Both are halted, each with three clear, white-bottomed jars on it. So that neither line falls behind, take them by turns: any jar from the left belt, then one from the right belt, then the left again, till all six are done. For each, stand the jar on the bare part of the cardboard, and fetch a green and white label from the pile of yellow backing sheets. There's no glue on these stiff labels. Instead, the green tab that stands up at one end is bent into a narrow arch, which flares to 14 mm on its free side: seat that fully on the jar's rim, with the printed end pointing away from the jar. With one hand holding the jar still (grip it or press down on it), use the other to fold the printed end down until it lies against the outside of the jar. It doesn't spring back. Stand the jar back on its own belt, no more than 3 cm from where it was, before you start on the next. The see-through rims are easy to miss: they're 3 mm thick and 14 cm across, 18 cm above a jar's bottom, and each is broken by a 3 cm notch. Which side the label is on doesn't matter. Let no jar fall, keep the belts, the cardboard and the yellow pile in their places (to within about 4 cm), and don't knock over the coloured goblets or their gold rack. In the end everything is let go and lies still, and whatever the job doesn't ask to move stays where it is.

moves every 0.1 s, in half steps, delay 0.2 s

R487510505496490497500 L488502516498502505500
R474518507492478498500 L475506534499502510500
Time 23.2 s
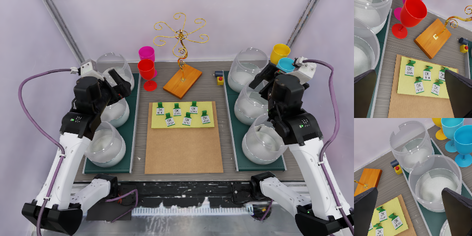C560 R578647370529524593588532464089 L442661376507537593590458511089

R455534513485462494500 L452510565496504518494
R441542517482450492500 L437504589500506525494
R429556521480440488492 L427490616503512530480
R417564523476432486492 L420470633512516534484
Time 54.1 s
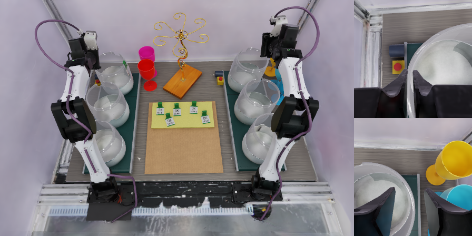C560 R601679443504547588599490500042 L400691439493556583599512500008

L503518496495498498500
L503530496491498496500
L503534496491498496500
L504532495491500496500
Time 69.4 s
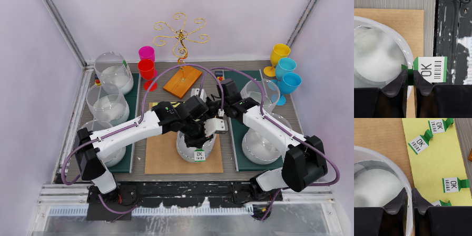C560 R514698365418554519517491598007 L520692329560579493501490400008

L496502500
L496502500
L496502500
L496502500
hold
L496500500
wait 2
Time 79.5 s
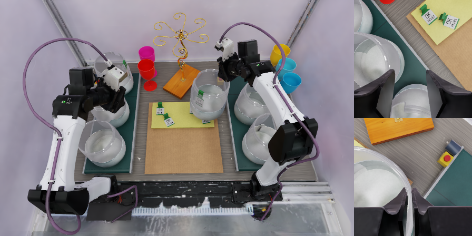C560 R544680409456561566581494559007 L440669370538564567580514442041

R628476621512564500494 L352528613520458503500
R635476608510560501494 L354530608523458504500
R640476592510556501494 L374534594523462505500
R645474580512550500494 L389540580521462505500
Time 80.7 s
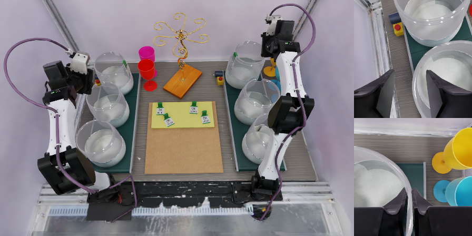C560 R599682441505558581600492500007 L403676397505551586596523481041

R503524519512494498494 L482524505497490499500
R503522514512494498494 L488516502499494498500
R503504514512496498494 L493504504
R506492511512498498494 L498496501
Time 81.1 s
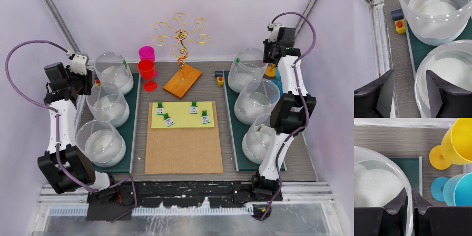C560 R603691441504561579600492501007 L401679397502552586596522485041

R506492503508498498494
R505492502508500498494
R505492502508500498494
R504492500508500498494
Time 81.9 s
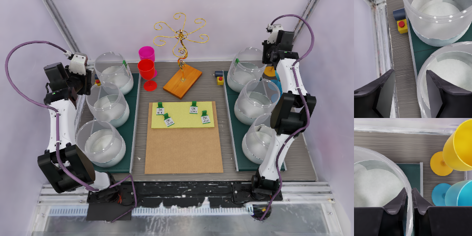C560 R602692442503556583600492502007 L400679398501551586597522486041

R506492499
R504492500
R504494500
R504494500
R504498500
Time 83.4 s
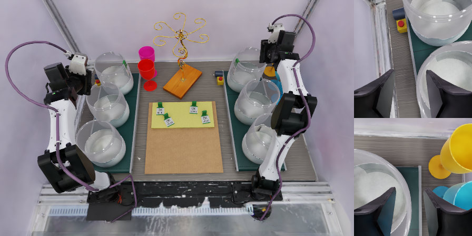C560 R603691443503554584600492502040 L400679397501551586597521486041

R499444498510502497500
R499412498517502498500
R497392486519492497500
R493384474516482496500
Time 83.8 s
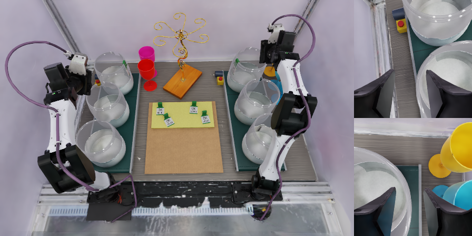C560 R603690443503554584600491502040 L400679397501551586597521486041

R473400451507464496500
R454422434498450496500
R422460413488438495500
R394486398481428494500
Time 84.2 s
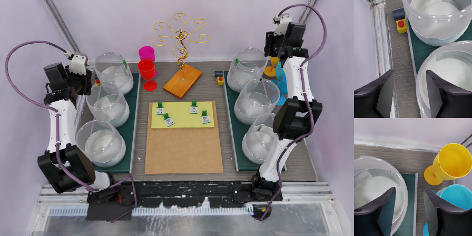C560 R602674439497546589599489509040 L400679397501551586597521486041

R369516387476422493495
R355546377470418491495
R340584376465416490492
R332606380464414488500
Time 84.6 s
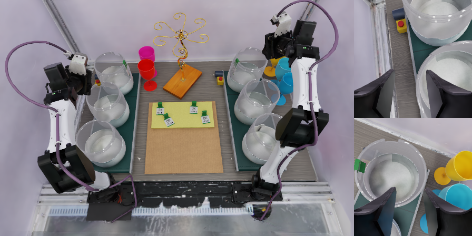C560 R592666426474549583592485537038 L400679397501551586597521486041

R336626389465414485494
R346632398468418483500
R357638410471420480495
R362640416472420479500
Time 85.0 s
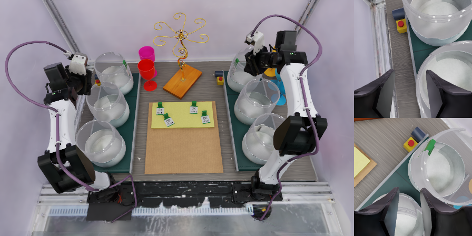C560 R569677410450562561569486571030 L400679397501551586597521486041

R373640426476420477500
R380652436475422475500
R392668441473424472500
R403670444472428470500
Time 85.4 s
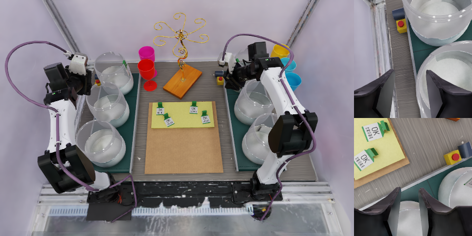C560 R548691400440571535535484592027 L400679397501551586597521486041

R421654448476436470500
R437634452481442469500
R459602463484456475500
R475578471487468480500
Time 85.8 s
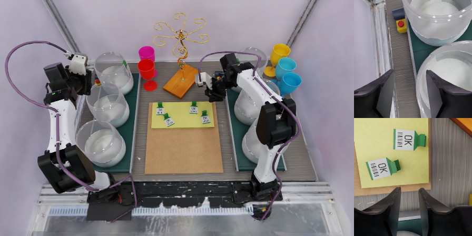C560 R532711394441580509500488599027 L400679397501551586597521486041

R490550478490482485500
R498536480490490490500
R501532481488494491500
R500532479486496492500
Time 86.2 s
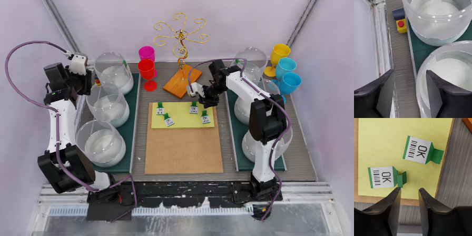C560 R528719392446584500484489598027 L400679397501551586597521486041

R498530480486498492500
R499532478484498493500
R498528480485498494500
R500524484488498495500
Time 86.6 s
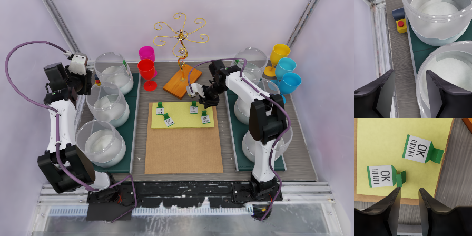C560 R528720392446584500483489598027 L400679397501551586597521486041

R501512490494500497500
hold
R498494501
R498494501
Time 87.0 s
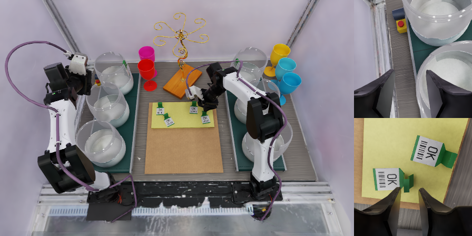C560 R528724390449586495482495598027 L400679397501551586597521486041

R499494503
R499494503
R499494503
R499494503
R499494503
R499494503
R499494503
R502504499498500501500 L502512499496500500500
R504514495496500500500 L504524500493500499500
R503528494492502498500 L504544498486500496500
R503542494488500495500 L501564497481498494500
R503546494488500495500 L501582497476498493500
R505548493488500495500 L501598497472498490500
R505540493489502497500 L502586495476498493500
R504528495492500498500 L502568495482498496500
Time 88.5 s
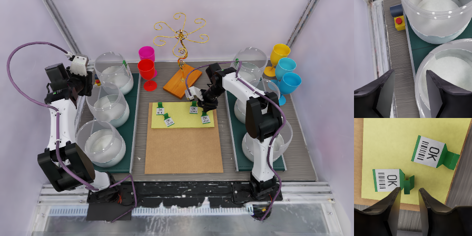C560 R527726390450586493481497598027 L400683397502554584597520485041

R504526495495500498500 L502546495489498497500
R503526494495500498500 L501532497492498498500
R504524495495500498500 L499526498493498499500
R503526494492500498500 L500522500495498498500
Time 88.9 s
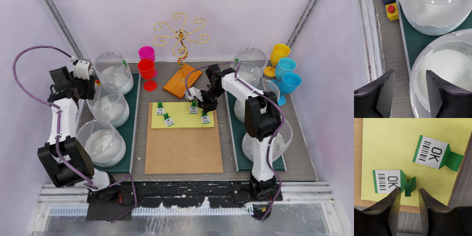C560 R528727389450586492481498598027 L400690397503560580597516484041

R505524493492500498500 L500522500
R503520494495500498500 L500522500495498498500
R503508496 L500522500
L498518501
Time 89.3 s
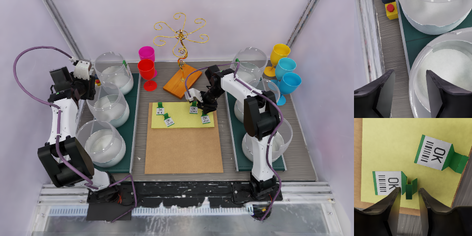C560 R528729389451586490481501598027 L400690397503560580597516484041

L498510501
hold
R500496500 L497496504
R500494500 L499494503
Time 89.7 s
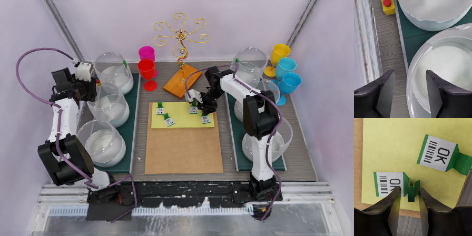C560 R528731388451587489481502598027 L401693396503562578598515484041

R498494501 L499494503
R498494501 L499496503
R498492501 L499496503
R499492503 L499496503
R499492503
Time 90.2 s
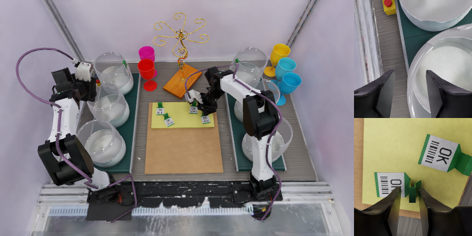C560 R528731388451587489481502598027 L400693397503562578598515484041

R499492503501500502474 L500498500500500500460
R499492503501500502474 L500498500500500500460
R499494503501500502484 L500498500500500500472
R496494502501500502493 L500496500500500500494
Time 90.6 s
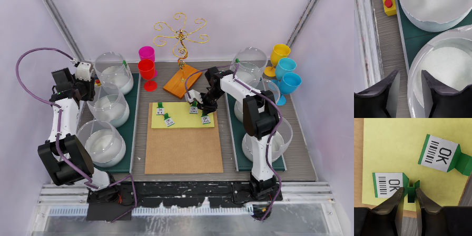C560 R528731388451587489481502598013 L400693397503562578598515484018

R497494504503500501493 L500496500500502500493
R497494504503500501493 L500498500500500500493
R497476504506500503493 L514488492495506498493
R499460503509500504493 L527478483488510495493
R495444487510500506493 L545442491489516497493
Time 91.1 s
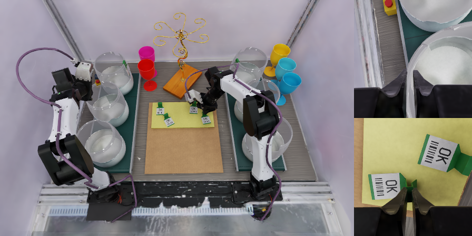C560 R528731388451587489481502598009 L400693397503562578598516484008

R491436471509500504493 L560404501494522497493
R486438446505500504493 L586376515504528500493
R483442427 L605362520513532502493
R478448410494500501493 L626384513514538501493
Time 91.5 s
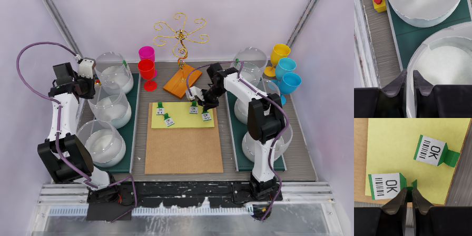C560 R528721388449586496481493598009 L406688396508567574597513478008

R476450402491502500493 L637410505512542500493
R476450394488504500493 L638452486506544499493
R479452391487504501493 L638476470504544500493
R479452386486506499493 L638486452505546497493
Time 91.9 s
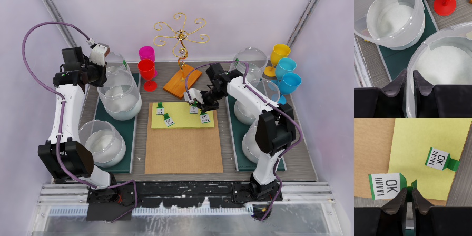C560 R524709377446584498480489597009 L424674399521563574591516461008

R479456386485506497493 L639490437507548496493
R479458386484506495493 L637486420507550496493
R480462390484506495493 L636472416511552496493
R484468392483508494493 L635458417514552492493
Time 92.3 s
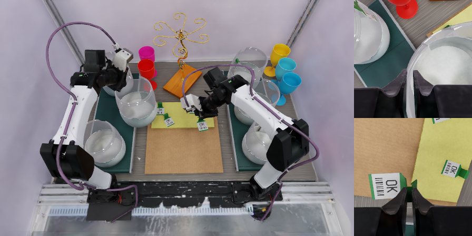C560 R519697361443582497478488597009 L445677393536567565580514442008

R486470396484510491493 L633460413514552492493
R485472401485510490493 L626466415513552491493
R483472407485510490493 L622474419513552491493
R482472417487512489493 L614488426513552491493
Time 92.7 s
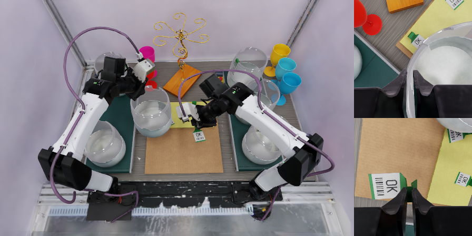C560 R514687344441580494477490597009 L466676382551565556564515425008

R477468426490514490493 L609498433516552487493
R473466438493514492493 L595516445516550487493
R471468443494514494493 L582528455517548486493
R467476457494514494493 L566540466515544485493
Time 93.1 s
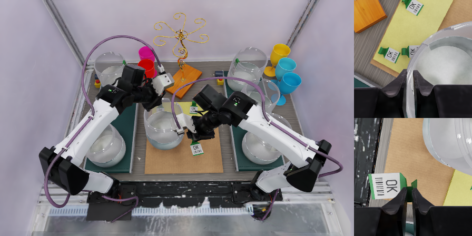C560 R511681329442581490476495597009 L483681370562566542544514411008

R464482467496514493493 L554548473513540486493
R459492484497512495493 L541536484513534486493
R452504496499512494493 L537524493511528487493
R447524515498512492493 L534510500510522485493
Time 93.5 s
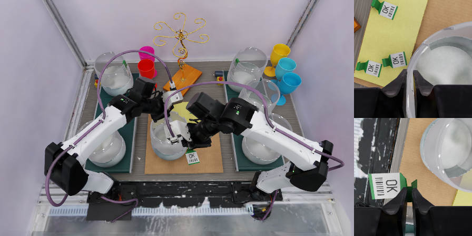C560 R506675320441580489477496597009 L490693364568567530528513405008

R441534530501510493493 L529506502510518485493
R439538543503508496493 L523508496507514487493
R437540548504508500493 L518510492505512488493
R445536549505506502493 L516506491504510491493
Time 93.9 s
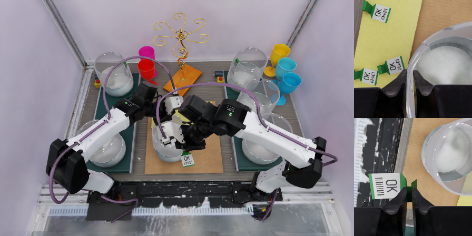C560 R502676319443581488478499598009 L492699364571566527523515404008

R450534546507506501493 L511506492502510492493
R463530541506506499493 L508506489500508496493
R473526533504506500493 L506506490500508496493
R480524529504506498493 L505504488498508496493
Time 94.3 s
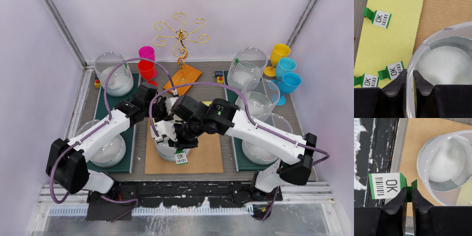C560 R496679322442581489479498598009 L493699365573563527522516404008

R482524526504504498493 L505504488499508498493
R483524523504504495493 L503504489499506498493
R485526522504504495493 L503504489
R486526521502504495493 L501504490
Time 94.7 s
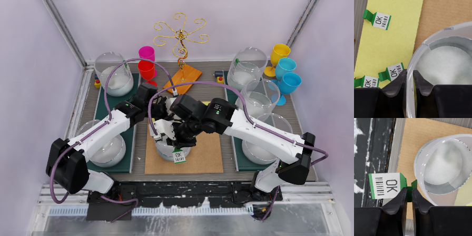C560 R495679323441580490479497598009 L493699365574562526521516404008

R491520516 L501504490
R496512509 L500506491
L501504493
L501506493
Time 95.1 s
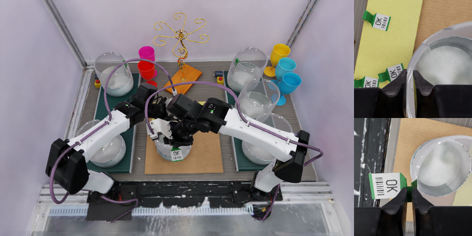C560 R493682326442581492481497598009 L494699364574561526520517403008

R503498496 L499506494
R503498496 L500506496
R503498496 L498506496
R503498496 L498506496
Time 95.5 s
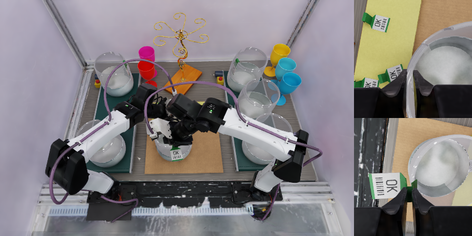C560 R493683326443581492481496598009 L494699364575561525519517403008

R503498496 L498506496
R503498496 L498506496
R503498496 L498506496
R503498496 L498506496
R503496496 L498506496
R503496496 L498506496
R503506505499502498493 L499502498
R505516513497504495493 L500498500500500500493
R505528513495504491493
R502536512494504489493
R500544512492502486493
R495548512492502486493
R495542512493502488493
R498536508494502489493
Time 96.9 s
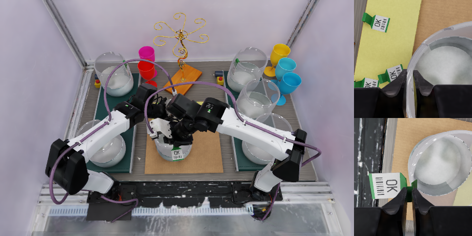C560 R493686327445583492482498598009 L494699364575561525519517403008

R499530507495502491493
R500532504495502491493
R498536505494502489493
R498538505494502489493
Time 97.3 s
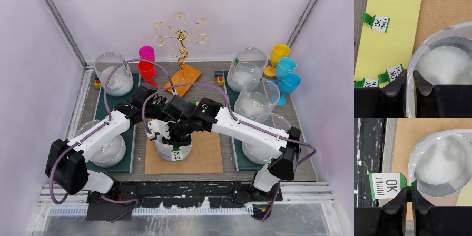C560 R493689328448585490483501598009 L494699364575561525519517403008

R498532505494502489493
R500526504495502491493
R501522502495500491493
R503520501496500493493
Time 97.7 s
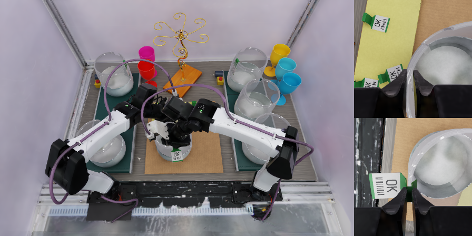C560 R493691328449586490483502598009 L494699364575561525519517403008

R503520501496500493493
R503520501496502493493
R503520501496502493493
R502518499496502493493
R502506499
R503498501
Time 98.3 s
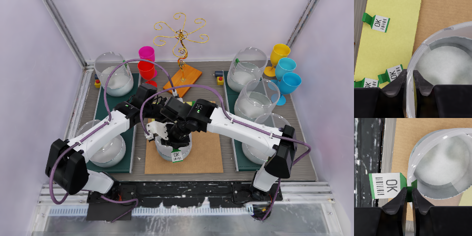C560 R493694328451587489483503598009 L494699364575561525519517403008

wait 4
R502498499500500500540
R502498499500500500540
R502498499500500500540
R498496501501500502516
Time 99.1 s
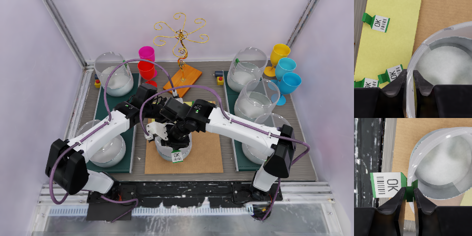C560 R493694328452587488483504598029 L494699364575561525519517403008

R496496502501500502512
R496496502501500502506
R496496502
R496496502
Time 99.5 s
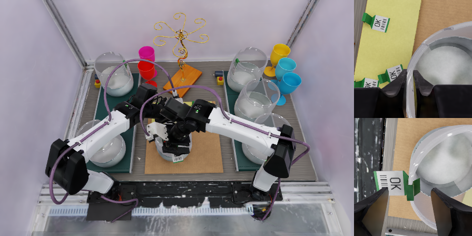C560 R494695328453587488483504598060 L494699364575561525519517403008

R496496502
R495516496497496495500
R492538489494492489500
R492560490493494483500
R493572492494494481500
R497562499506498485500
R497556506516500487500
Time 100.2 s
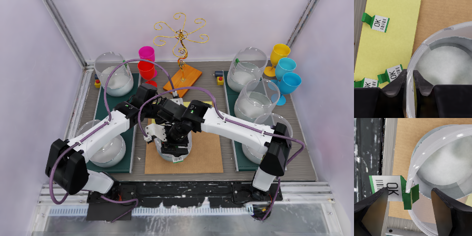C560 R493699328457589486483508598060 L494699364575561525519517403008

R498540513516500491494
R498518517511502496494
R497510515506502499495
R495510516506500499500
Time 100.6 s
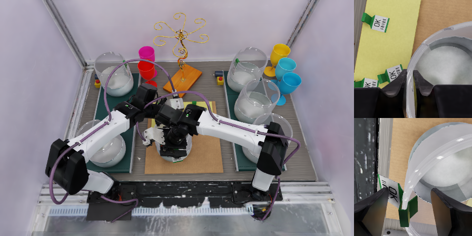C560 R493704328461591488483506598058 L494699364575561525519517403008

R494510515506500499500
R495510516506500499500
R494510515506500499500
R494510515506500499500
R494510515506500499500
R496508514507500501500
R497504511
R498500508
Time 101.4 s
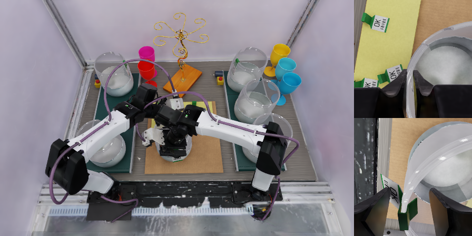C560 R493705329462592489484505599055 L494699364575561525519517403008

R497500506
R497500506
R498498505
R499498503
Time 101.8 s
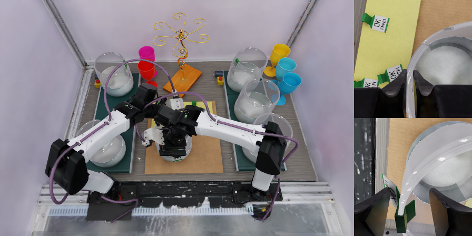C560 R492706330462592490484504599055 L494699364575561525519517403008

hold
R500496500
R499494498
R501494497
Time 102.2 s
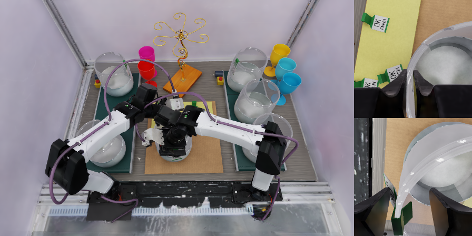C560 R492706330462592491483503599055 L494699364575561525519517403008

R501494497
R501494497498500501460
R501494497498500501460
R500494500500502500469
R498492505503502501495
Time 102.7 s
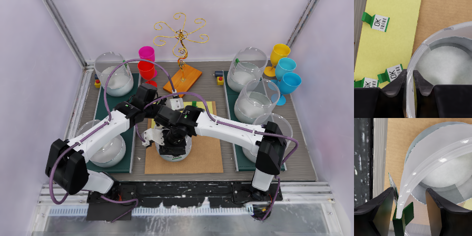C560 R492706330462592490483504598032 L494699364575561525519517403008

R498492505
R499492507
R499492507
R499494507503502501539
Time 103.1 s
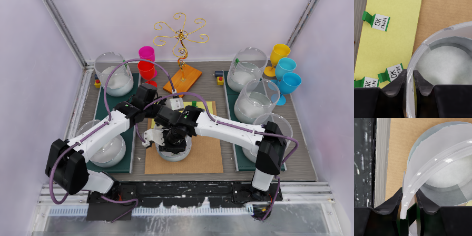C560 R492706329462592489482505598016 L493699364575561526519517403008

R499494507503502501539
R498494501500502500530
R499496482492496502500
R499498473489496501500
